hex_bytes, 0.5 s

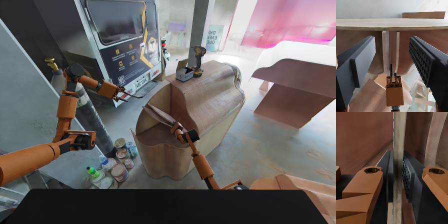R 53 706 626, -8 54 84, -60 64 -47, 8. L -278 469 655, 56 71 43, 56 -70 43, 41. Base. Camera 737, 1 68 74, 100 -1 0

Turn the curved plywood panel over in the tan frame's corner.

7EC7EB80B8087F27FFACD8008008008008008006F9800800800
